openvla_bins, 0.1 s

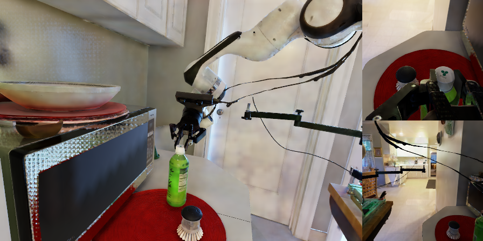R 1 83 626, -28 63 -73, -96 -13 26, 29. Camera 428, 7 -97 -21

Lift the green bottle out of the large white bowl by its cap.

128 130 129 127 128 128 0
